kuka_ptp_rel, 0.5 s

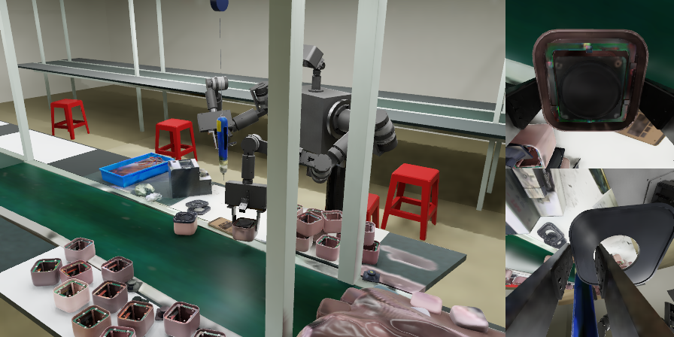R joints 157 -75 70 106 80 -127 2, 345 -276 235, 9 46 -88, -94 33 7, 24. L joints -147 -96 144 -60 -31 101 -85, 537 244 91, 13 11 -98, 60 -80 -1, 83. Camera 1340 1479 853, -53 -78 -34, -83 56 0

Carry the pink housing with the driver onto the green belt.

R: PTP_REL {A1 0.08, A2 -0.93, A3 -3.15, A4 3.08, A5 3.13, A6 0.34, A7 7.43}
R: GRIP(6.0)
L: PTP_REL {A1 -1.53, A2 0.61, A3 -0.48, A4 4.91, A5 -0.37, A6 -3.95, A7 6.41}
L: GRIP(69.9)
